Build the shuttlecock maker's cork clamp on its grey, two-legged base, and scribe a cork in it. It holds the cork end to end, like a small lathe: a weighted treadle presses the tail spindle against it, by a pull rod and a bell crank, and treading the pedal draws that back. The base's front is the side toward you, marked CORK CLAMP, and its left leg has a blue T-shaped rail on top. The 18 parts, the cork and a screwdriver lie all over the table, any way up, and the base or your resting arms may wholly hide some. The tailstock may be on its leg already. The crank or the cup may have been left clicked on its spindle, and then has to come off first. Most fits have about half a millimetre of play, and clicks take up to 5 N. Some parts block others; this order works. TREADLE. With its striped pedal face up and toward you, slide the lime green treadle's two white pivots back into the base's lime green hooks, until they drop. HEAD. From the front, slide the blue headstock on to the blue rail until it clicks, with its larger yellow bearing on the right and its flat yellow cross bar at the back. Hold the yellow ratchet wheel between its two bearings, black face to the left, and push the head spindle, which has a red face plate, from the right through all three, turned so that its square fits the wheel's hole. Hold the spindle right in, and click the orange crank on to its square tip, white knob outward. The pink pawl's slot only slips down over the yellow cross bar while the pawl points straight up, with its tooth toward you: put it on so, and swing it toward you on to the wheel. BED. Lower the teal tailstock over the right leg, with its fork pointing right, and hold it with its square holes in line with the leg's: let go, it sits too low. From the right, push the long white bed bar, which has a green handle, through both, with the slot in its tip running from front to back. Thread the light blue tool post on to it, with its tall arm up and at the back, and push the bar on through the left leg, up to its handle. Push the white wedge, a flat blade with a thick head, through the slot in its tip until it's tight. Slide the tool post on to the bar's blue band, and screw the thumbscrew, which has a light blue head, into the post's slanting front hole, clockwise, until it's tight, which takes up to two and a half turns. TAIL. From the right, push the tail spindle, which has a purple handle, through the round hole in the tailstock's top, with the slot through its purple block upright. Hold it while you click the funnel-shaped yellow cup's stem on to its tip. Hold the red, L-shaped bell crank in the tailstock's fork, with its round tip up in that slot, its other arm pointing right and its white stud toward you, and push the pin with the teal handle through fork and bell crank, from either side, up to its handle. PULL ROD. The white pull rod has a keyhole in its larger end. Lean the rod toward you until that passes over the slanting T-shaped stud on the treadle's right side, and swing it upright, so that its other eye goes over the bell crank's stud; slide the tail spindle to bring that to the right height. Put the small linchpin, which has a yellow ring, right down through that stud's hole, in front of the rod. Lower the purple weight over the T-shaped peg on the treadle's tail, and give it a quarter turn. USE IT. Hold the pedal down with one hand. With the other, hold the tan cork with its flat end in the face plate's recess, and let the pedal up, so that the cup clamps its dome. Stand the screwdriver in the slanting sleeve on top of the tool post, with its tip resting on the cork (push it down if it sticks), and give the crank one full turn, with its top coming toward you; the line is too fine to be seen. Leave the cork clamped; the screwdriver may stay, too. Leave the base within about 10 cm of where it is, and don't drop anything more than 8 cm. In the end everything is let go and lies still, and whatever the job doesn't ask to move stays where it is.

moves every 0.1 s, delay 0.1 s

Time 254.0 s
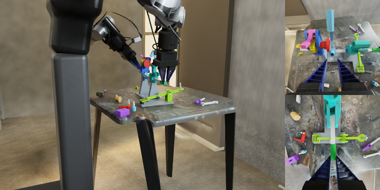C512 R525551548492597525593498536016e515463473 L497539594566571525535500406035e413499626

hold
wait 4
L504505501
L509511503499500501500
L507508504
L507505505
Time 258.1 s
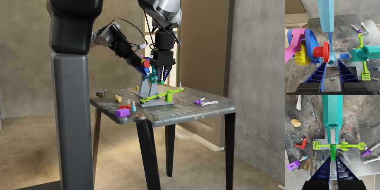C512 R522551556492597524593499536016e516465480 L504547597565572524535499406035e413499625

R498500505
R498499505
R498499505
R498500505
R498500505
R498500505
R498499505
R498499505
R498500505
R498500505
R498500505
R498499505
R499499503
R499500501
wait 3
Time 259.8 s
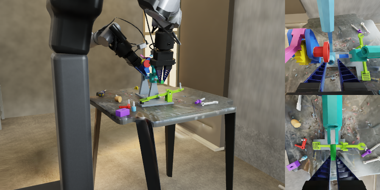C512 R522551557492597524593498536016e516465481 L504547597565572524535499406035e413499625

hold
R500500500
R500500499499500500490
R500500500
R501500502
R500501501
R499501501
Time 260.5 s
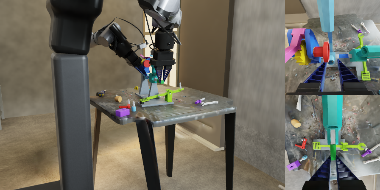C512 R522551557492597524593499536016e516465481 L504547597565572524535499406035e413499625

R498500501
R498500500
R498499501
R499498501
R500498501
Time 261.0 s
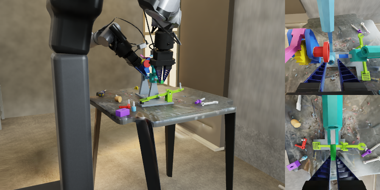C512 R521551557492597524593499536016e516465481 L504547597565572524535499406035e413499625

R500499502
R501500502
R501500502
R500501501
R499501501
R499500502
R498500504
R499500503
R499500502
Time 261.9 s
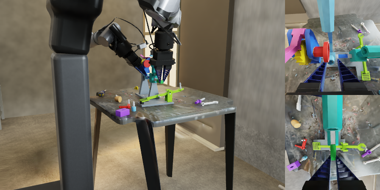C512 R521551557492597523593499536016e516465482 L504547597565572524535499406035e413499625

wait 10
R497500507
R495500512
R496500510
R497500507
R497500508
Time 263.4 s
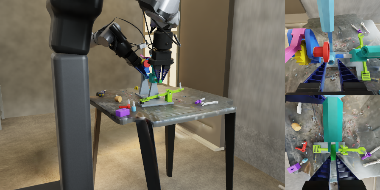C512 R520551561492597524593499536016e516466485 L504547597565572524535499406035e413499625

R497500508
R499500504
R499500503
R499500504
R498500505
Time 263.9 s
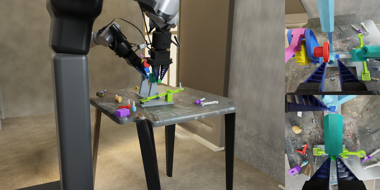C512 R519551564492597524593499536016e516467488 L504547597565572524535499406035e413499625

R498500505
R499500503
hold
hold
hold
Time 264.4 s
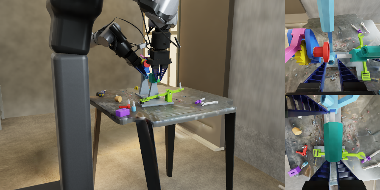C512 R518551566492597524593499536016e516467489 L504547597565572524535499406035e413499625

hold
L501500497
L502500495
L501500497
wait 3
L499500503
L498500505
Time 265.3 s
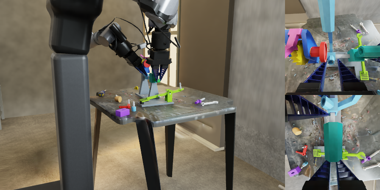C512 R518551566492597524593499536016e516467489 L505547596566572524535499406035e414500625

L497500506
L498500504
hold
hold
hold
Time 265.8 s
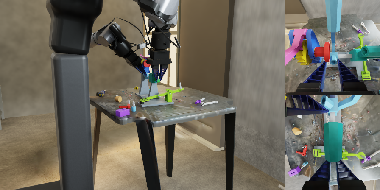C512 R518551566492597524593499536016e516467489 L504547597566572524535499406035e413499626

hold
R500500501500500500514 L500500500499500500506
R500500501500500500509 L500500500499500500506
R500500500500500500506
R502499499
R502499499
hold
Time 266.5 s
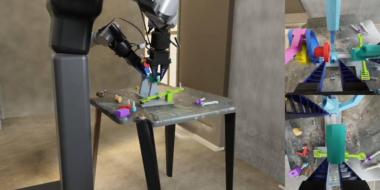C512 R518551566492597524593499537025e516467489 L504547597566572523534498406040e413499626

R502489497 L492492499
R503479495 L484483496
R502471493500502499500 L483479492496500500500
R500468491499503500500 L484480488492500501500
R490475483497506500500 L489484492488498502500
R483484477495511500500 L494488494485497502500e489499501
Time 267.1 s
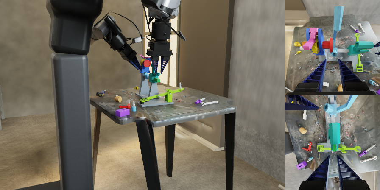C512 R518540561493597522595500531025e518462485 L497539595564575519536493407041e409498627

R482492479496508501500 L497491498488497501500e491500500
R482500480496507500500 L497493498489497502500
R479506476495510500500 L496493497488497503500
R475509475495509501500e494512489 L497493499488497502500
R476511475495509500500e492515489 L497494499488497503496
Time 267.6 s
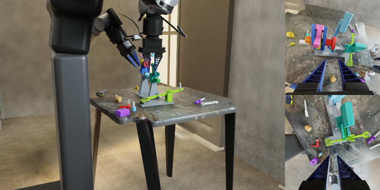C512 R508538550496599514599502513025e517461480 L494536595559581505543475413041e406497629

R475514477496509500500 L497494498488496503500
R474515477496509500500 L498494499488496503500
R476518477495509500500 L497495498488496503500
R477520478495509500500 L497495500488495503500
R477521479496508500500 L496496499488495504500
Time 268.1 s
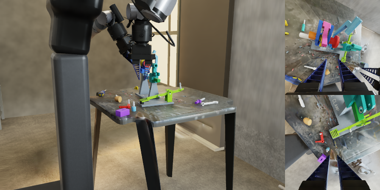C512 R497546538499600507600501494024e513468475 L492533594554584491551460424038e404496631

R480525482496508500500 L497496500488495504500
R483530485496509500500 L497496500488495504500
R486531487496509500500 L497497500489495504500
R491518492497504500500 L496496500487494505500
R496505497 L495496499484493506500
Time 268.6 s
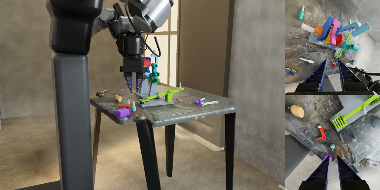C512 R489559530500600500598500479024e508476474 L490531595548585478561450439038e402495632

L496496500483492506500
L496496500483491506500e493497502
L495496501483491507495e493497502
L494497501483492507495
Re504495502 L495497501483491507500
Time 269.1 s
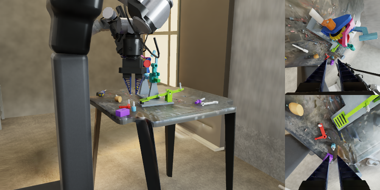C512 R489559530500600500598500479024e507476474 L487529595542581459575444465035e398494632

Re504495502 L495497500483491507500
L495497500484491507500
L495498501484491507500
L494497500483492507500
L494498500483492507500
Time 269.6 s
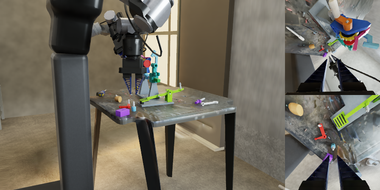C512 R489559530501600500598499479024e508476475 L484527595540572443585448494033e395495630

L494498501483492507500
L494498501482492507500
L494498501482492507500
L494499501482493507500e493499499
L493499501482494506500e494498500
